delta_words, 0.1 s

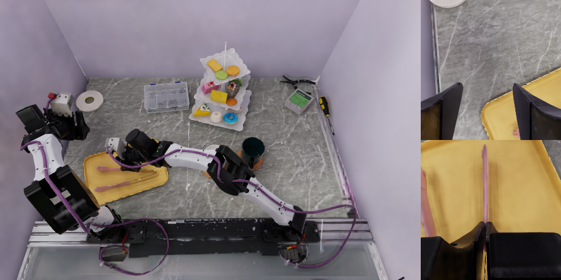R -319 907 415, -86 51 -3, -2 3 100, 5. L -461 781 516, 8 58 81, 100 0 -10, 60. Camera 944, 2 86 52, 100 -2 0

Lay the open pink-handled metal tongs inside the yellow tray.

R left 3 up 3 away 7 tipaway 1 cw 2 tipleft 2 close 5 L right 0 tipaway 0 open 1
